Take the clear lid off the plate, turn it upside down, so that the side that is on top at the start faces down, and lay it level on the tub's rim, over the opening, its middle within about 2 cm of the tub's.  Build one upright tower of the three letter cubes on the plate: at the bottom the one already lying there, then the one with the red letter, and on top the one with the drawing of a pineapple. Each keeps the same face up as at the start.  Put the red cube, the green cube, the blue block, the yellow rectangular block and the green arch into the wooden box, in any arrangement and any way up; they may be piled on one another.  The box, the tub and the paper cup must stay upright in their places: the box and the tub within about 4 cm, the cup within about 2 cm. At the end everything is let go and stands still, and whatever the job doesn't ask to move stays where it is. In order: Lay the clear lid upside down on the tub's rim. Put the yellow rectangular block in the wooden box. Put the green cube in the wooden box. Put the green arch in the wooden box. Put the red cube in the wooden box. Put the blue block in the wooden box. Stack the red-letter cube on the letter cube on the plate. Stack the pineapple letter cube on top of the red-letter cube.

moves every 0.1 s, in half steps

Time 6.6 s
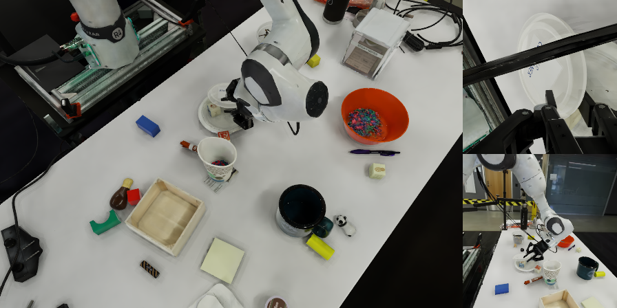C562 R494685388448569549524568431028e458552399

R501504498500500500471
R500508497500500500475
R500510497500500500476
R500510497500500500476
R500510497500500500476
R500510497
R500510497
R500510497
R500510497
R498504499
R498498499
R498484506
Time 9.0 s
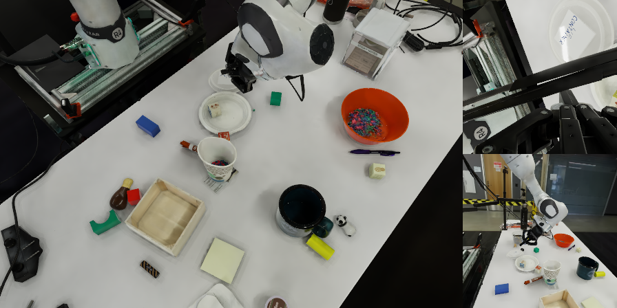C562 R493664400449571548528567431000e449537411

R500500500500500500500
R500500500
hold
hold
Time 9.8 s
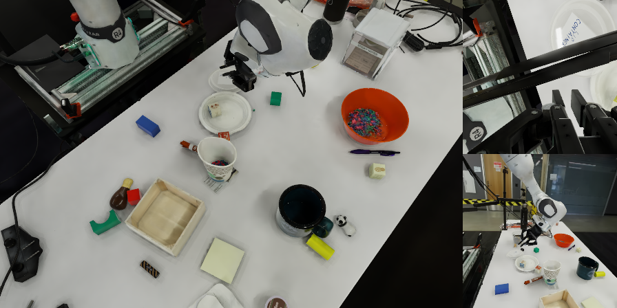C562 R494666402450573547535566434014e447536412

R496524553505450455507
R492524565505440445509
R487522568505436443515
R484518569503436441508
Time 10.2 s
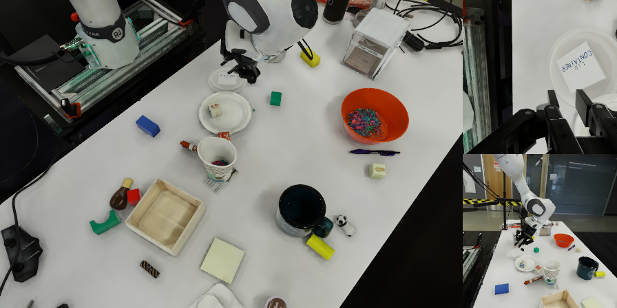C562 R495672411459583536568555452028e443531418

R483516566505438443514
R483516563505440443508
R486516563505440443515
R487518561505440443509
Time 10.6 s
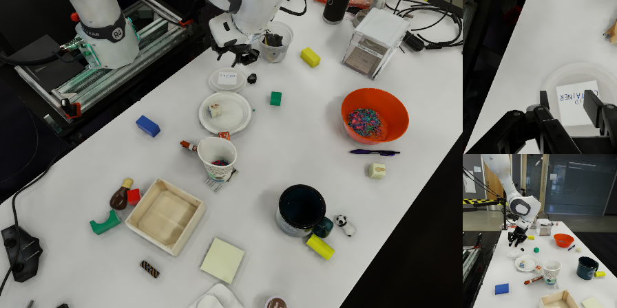C562 R494676421475592529593532479045e435526427

R488518557504442447512
R491518554504446450506
R494524543502456458506
R497530533502464468500
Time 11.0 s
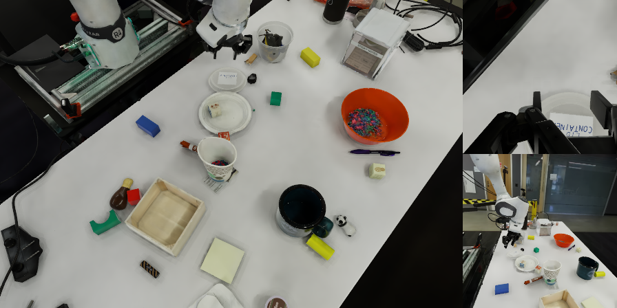C562 R493681429491596528600508505055e432524432

R500538523501474480500
R505544517501484486500
R510544513502492491500
R511544512502496497500
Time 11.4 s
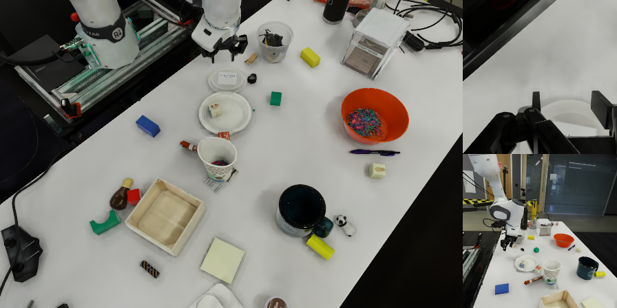C562 R491685430496597526599500513056e434525431

R514532511
R516522512
R520512511
R523508510
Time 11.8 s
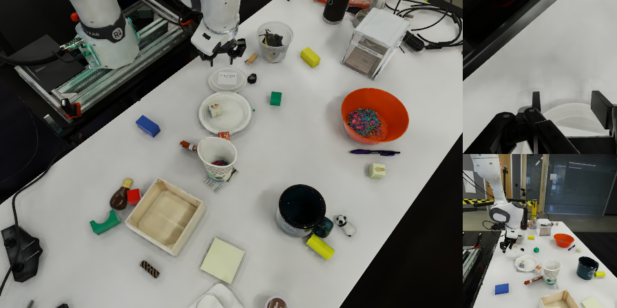C562 R490688430496597526599501514056e437526429

R523506510
R523506510
R518506509
R512506507
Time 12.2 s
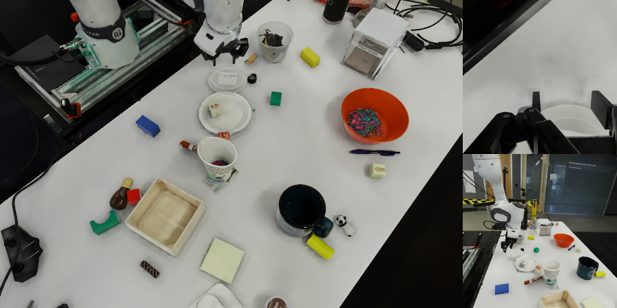C562 R492689431496596526599500514056e438527429

R506504505
hold
hold
hold
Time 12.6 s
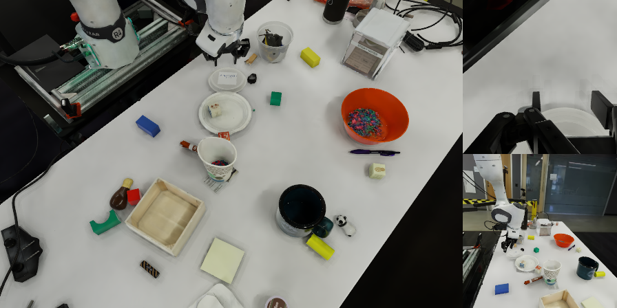C562 R493689432496596527599500514056e439527428

hold
hold
hold
hold
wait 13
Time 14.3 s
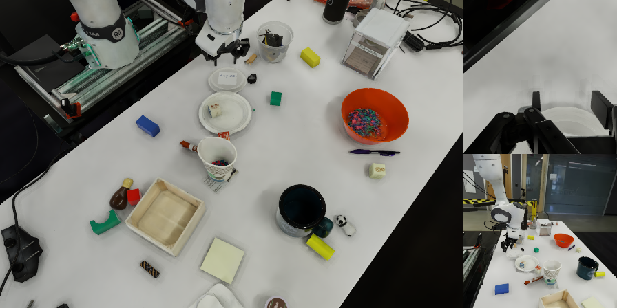C562 R493689432496596527599500514056e439527428

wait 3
R500504500
R500506500
R498512499
R498518499
R498522499
R500522497
R501522498
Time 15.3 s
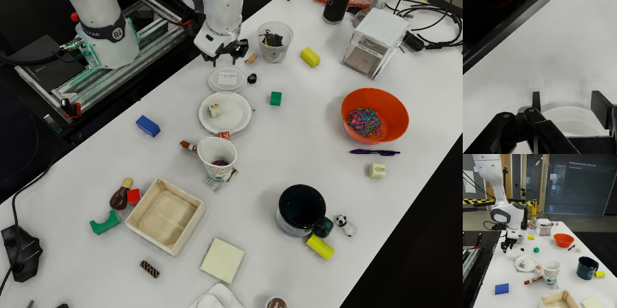C562 R492690431496596526599500514056e439527428

R503520492
R506518487
R506516487
R506516479
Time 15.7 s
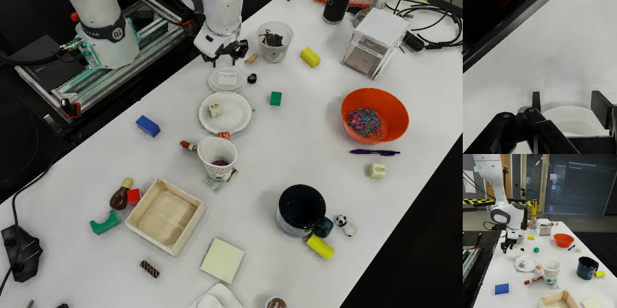C562 R492690431496596526599500514056e440527428

R507516475
R507516475
R510516472
R511514473
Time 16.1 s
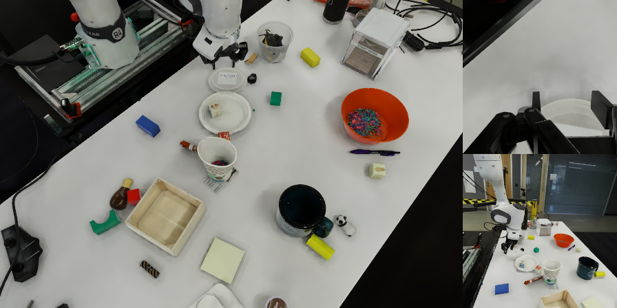C562 R492690429497596526599500513056e439527427

R511514473
R511516473
R510516472
R508516473503496502500
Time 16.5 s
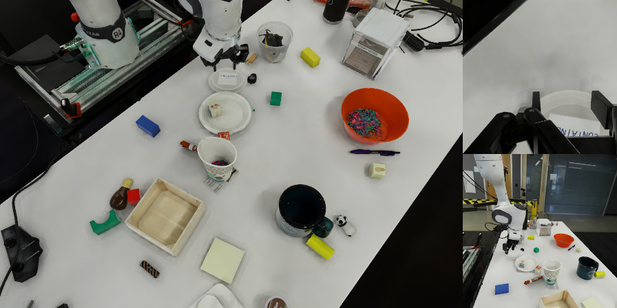C562 R493690426498597526599499513056e439528426

R508516473505496504500
R507518472505496504500
R506518474505496504500
R504518475505496504500
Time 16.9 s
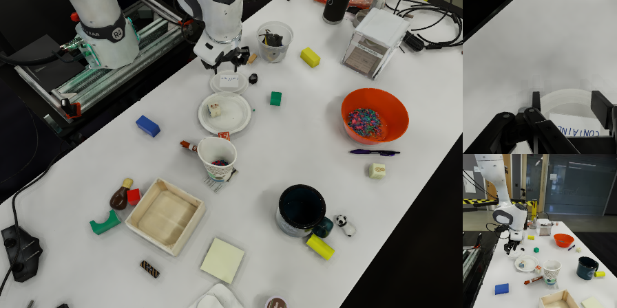C562 R493690423499597525599498513056e439528426

R504518475505496507500
R503518477505496507500
R503518480505498507500
R503518480505498507500
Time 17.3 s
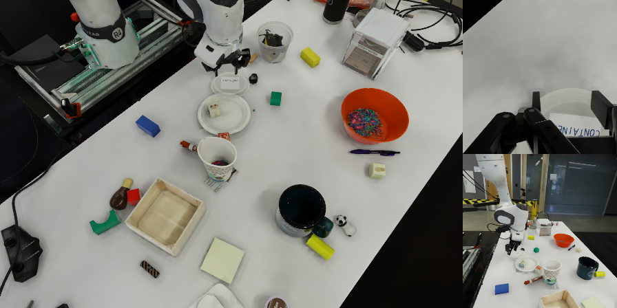C562 R494690421499597525599498514056e440528425

R502518484505498507500
R501518486505498507500
R499518489505498507500
R500518490505498507500
